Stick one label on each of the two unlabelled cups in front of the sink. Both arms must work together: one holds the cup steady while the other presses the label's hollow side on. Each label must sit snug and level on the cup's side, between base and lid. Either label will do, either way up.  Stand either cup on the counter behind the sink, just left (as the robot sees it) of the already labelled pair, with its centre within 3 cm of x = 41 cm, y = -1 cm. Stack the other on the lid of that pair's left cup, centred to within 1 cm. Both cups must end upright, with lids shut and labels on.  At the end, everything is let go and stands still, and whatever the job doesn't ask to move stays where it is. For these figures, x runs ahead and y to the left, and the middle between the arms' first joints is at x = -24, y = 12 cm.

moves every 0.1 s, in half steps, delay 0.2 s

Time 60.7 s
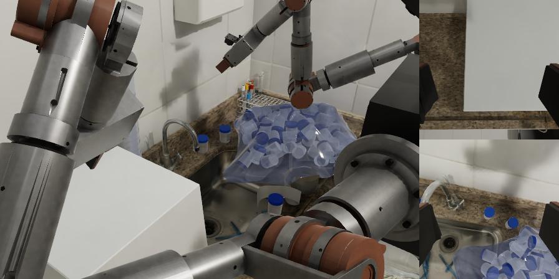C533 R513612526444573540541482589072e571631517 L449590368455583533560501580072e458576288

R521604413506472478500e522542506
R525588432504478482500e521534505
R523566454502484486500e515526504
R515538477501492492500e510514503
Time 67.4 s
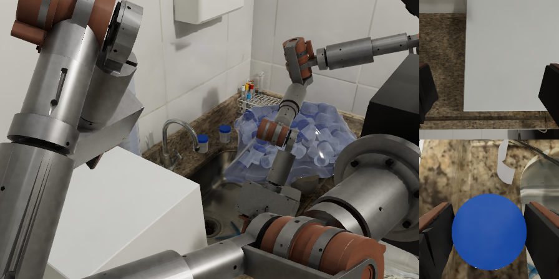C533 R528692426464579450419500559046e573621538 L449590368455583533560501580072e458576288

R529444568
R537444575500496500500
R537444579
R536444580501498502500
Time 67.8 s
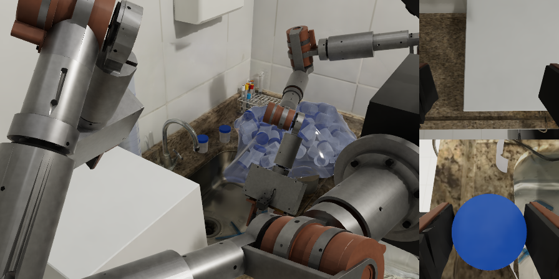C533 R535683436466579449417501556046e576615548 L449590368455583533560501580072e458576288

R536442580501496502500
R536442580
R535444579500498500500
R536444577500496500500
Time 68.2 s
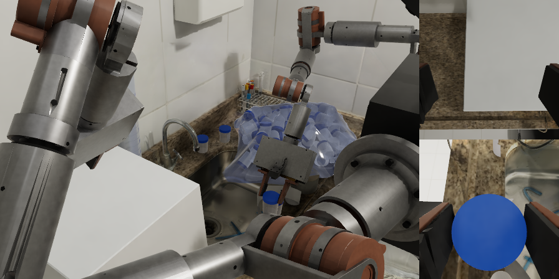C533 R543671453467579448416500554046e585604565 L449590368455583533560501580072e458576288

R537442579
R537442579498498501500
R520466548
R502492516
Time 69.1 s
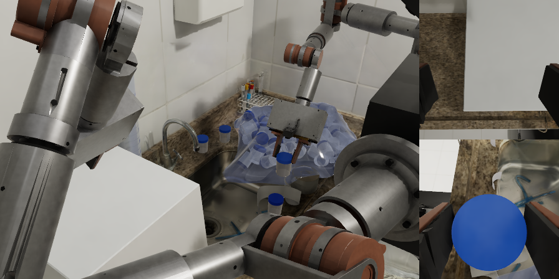C533 R553657473469579447414500551046e604593584 L449590368455583533555497584072e458576288

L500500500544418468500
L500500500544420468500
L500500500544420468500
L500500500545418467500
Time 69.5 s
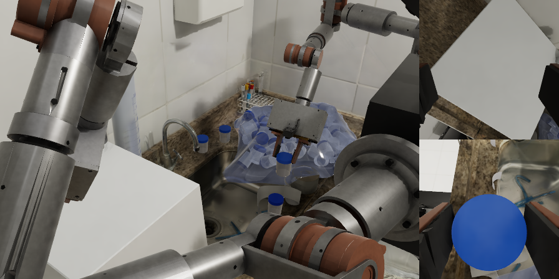C533 R553657473469579447414500551046e604593584 L449590369455583533491459591072e458576288

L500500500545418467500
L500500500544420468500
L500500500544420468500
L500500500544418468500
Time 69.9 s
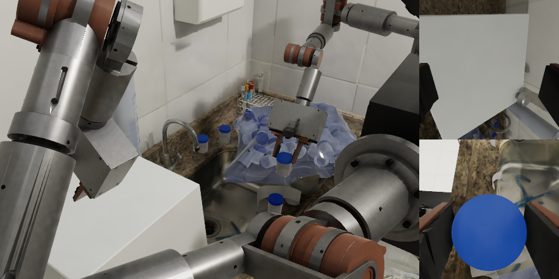C533 R553657473469579447414500551046e604593584 L449590369455583533432444547072e458575287

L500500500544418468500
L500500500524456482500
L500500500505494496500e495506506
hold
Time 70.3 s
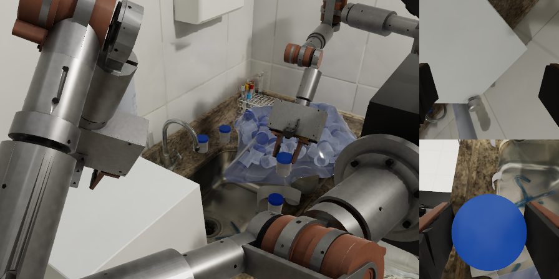C533 R553657473469579447414500551046e604593584 L449590369455583533411458483072e458575287

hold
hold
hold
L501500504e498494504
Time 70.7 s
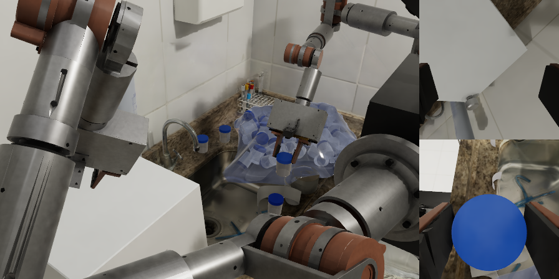C533 R553657473469579447414500551046e604593584 L449590369455583534411459482072e458576288

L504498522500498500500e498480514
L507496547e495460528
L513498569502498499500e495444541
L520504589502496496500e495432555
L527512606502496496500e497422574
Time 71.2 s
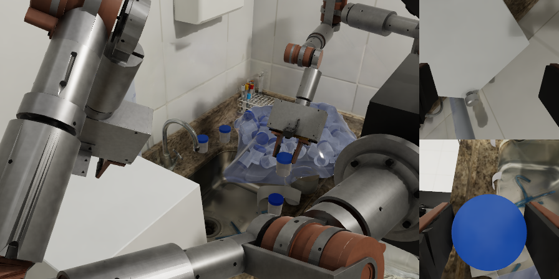C533 R553657473469579447414500551046e604593584 L450589376455582534411459480072e457570292

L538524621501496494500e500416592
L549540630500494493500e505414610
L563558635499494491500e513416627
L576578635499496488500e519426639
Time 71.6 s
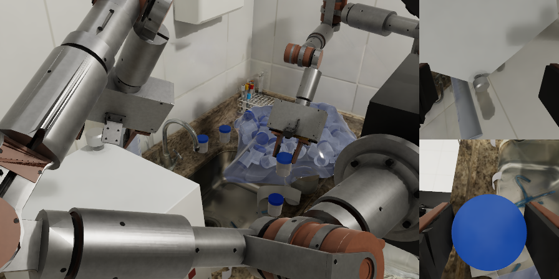C533 R553657473469579447414500551046e604593584 L457592400457583535410464475072e457554308

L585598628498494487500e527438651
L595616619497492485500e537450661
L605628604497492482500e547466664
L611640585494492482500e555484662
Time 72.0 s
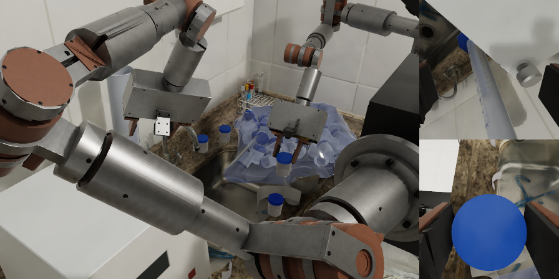C533 R553657473469579447414500551046e604593584 L474609429464587534408473470072e462539338

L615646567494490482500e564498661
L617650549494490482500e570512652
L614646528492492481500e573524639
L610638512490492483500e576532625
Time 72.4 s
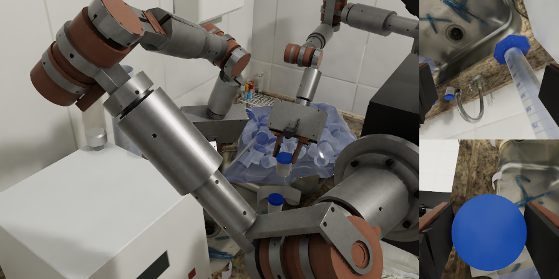C533 R553657473469579447414500551046e604593584 L497638447474592530408487462072e474536371

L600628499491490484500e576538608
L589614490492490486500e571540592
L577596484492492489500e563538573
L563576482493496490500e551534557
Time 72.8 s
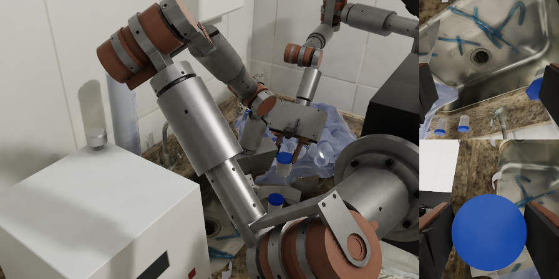C533 R553657473469579447414500551046e604593584 L520666450485596524410497456072e490542396

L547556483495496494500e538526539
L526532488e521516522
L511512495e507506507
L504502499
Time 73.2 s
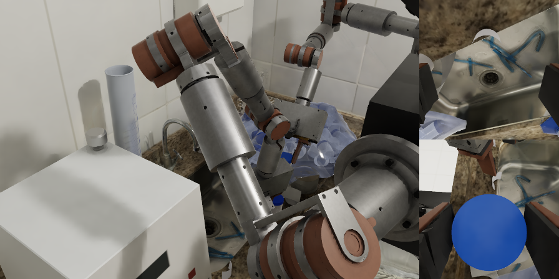C533 R553657473469579447414500551046e604593584 L531681447490598519412500452072e499547406

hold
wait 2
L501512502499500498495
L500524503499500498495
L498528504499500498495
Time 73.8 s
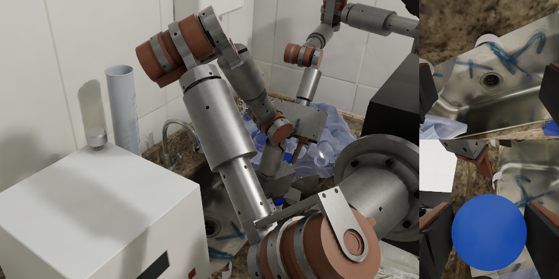C533 R553657473469579447414500551046e604593584 L532682447490598519413500451070e500549408

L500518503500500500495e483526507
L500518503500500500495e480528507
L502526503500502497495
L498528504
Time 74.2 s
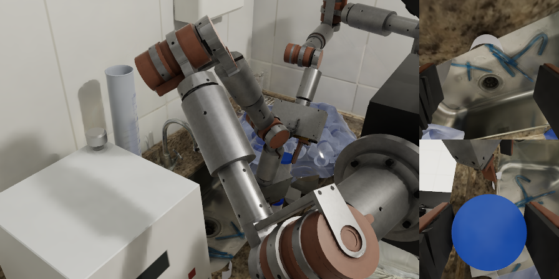C533 R553657473469579447414500551046e604593584 L531687448490598519412500452063e499553410

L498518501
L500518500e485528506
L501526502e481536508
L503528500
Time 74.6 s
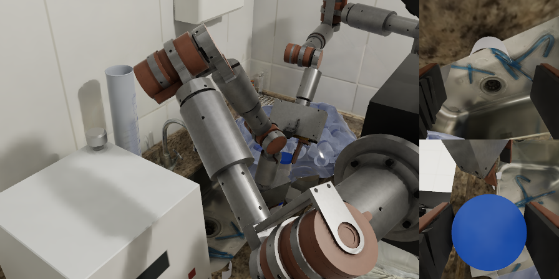C533 R553657473469579447414500551046e604593584 L530691448491598519412501452059e498557412

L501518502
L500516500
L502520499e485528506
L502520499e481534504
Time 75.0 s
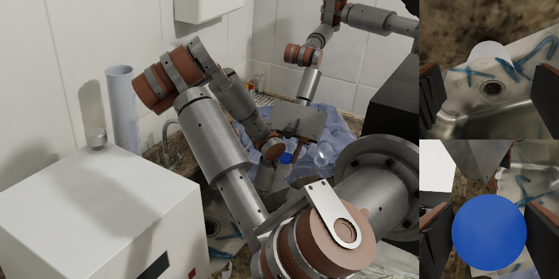C533 R553657473469579447414500551046e604593584 L530695449491598519412501452059e496563413

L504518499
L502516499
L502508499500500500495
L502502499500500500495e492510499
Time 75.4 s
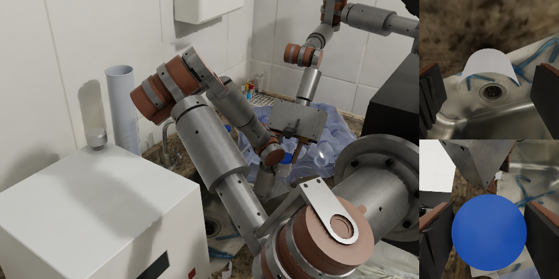C533 R553657473469579447414500551046e604593584 L530699449491598519412501452059e494567415

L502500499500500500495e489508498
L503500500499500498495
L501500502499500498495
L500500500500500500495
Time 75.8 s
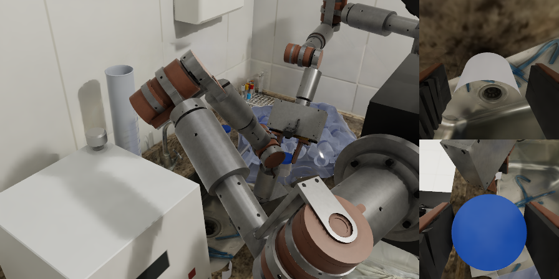C533 R553657473469579447414500551046e604593584 L530700449491598519412501452052e493569415

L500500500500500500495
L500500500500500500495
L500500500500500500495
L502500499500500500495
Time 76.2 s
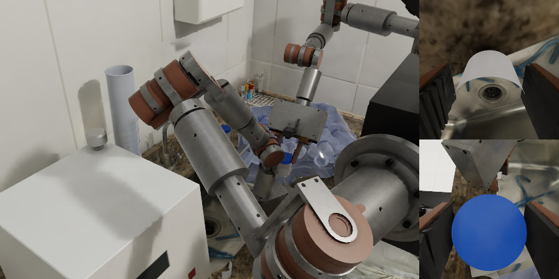C533 R553657473469579447414500551046e604593584 L530700449491598519412501452046e493569415

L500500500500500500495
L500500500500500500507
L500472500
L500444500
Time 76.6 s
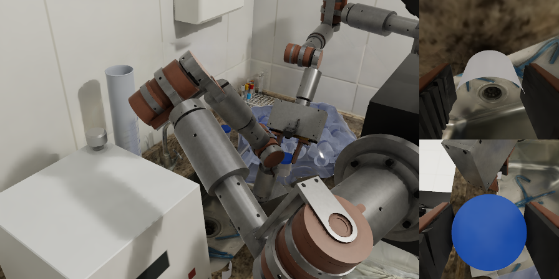C533 R553657473469579447414500551046e604593584 L530700449491598519412501452045e492568414

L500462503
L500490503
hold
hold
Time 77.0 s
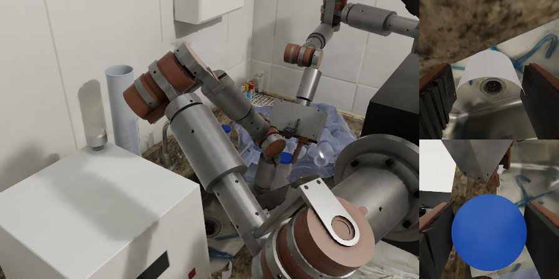C533 R553657473469579447414500551046e603593584 L531693449491598519412502452045e491564412

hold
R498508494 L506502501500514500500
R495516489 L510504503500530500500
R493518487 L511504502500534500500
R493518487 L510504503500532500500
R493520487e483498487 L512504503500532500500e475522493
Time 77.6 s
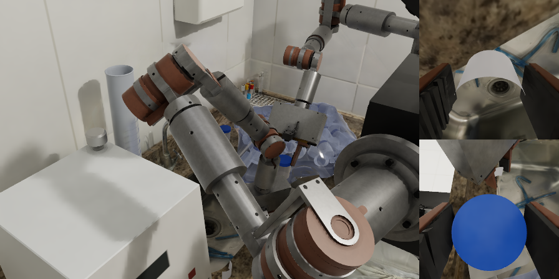C533 R552659472468579447414500551046e602594583 L532694449493598520406501465045e490566412

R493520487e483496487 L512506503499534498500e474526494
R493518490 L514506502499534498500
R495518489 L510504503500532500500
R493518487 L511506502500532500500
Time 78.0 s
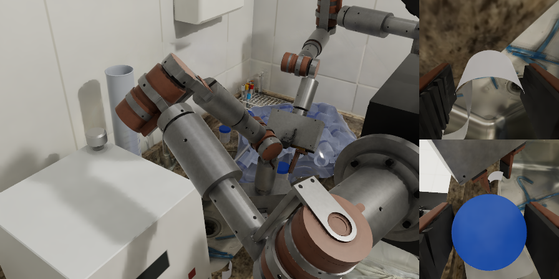C533 R551663469469579447414500551046e599595580 L534695450499598520400501491045e486569411

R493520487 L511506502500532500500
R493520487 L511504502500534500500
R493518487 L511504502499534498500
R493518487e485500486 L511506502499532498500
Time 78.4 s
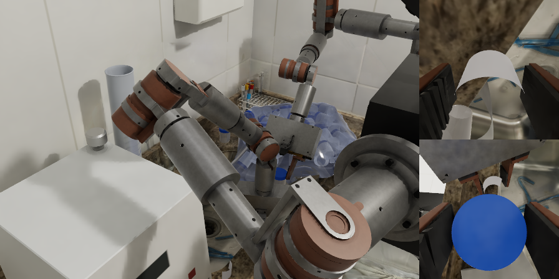C533 R549667467468579447414500551046e596598578 L537696450504598520402500517045e483572410

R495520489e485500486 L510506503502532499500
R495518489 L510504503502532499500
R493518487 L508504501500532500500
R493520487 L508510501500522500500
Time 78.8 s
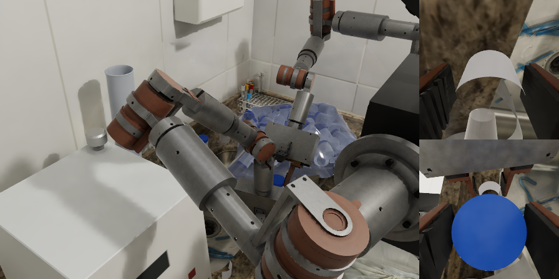C533 R548670464468579447414500551046e594599576 L539697451509598519409500542045e480576409

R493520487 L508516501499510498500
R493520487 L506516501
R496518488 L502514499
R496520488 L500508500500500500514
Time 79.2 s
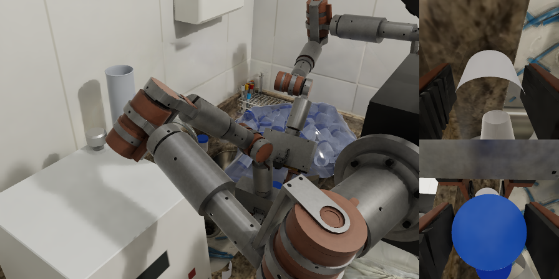C533 R546675462468579447414500551046e591602573 L541699452512598517416501554045e479579409

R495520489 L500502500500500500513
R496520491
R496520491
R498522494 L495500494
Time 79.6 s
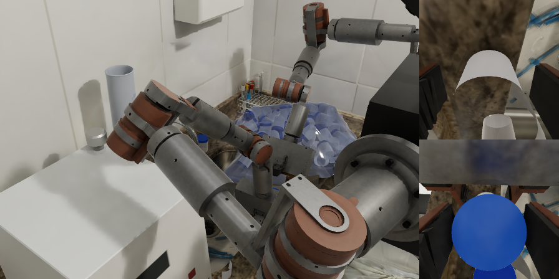C533 R545679460468579447414500551046e590605571 L541700452512598517416501555058e479580409

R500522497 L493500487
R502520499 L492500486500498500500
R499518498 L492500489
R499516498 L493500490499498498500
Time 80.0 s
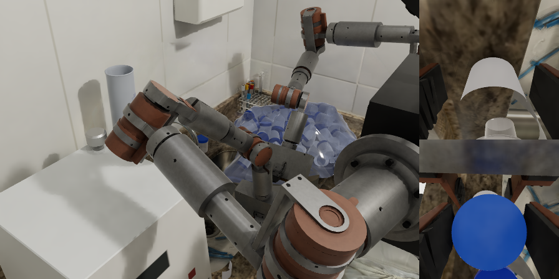C533 R544683459468579447414500551046e589608570 L541700450513598517416501555058e478580409

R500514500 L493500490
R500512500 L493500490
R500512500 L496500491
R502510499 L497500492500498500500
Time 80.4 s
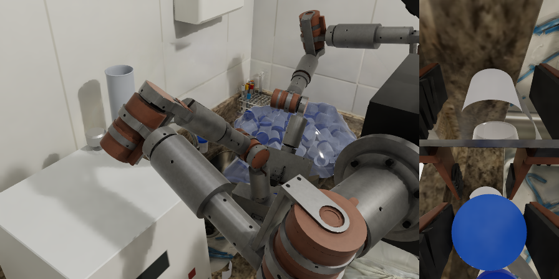C533 R544686459469579447414500552046e589610569 L539700448513598517416502554058e476580408

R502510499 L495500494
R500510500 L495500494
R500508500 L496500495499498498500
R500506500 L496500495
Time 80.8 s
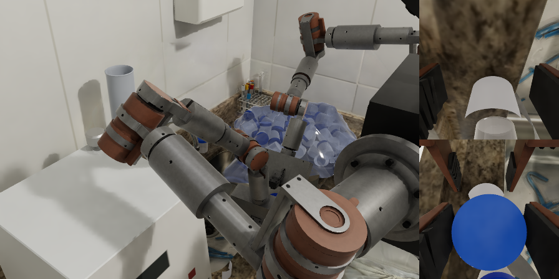C533 R544688459469579447414501552046e589612569 L538700446513598517415502553058e476580407

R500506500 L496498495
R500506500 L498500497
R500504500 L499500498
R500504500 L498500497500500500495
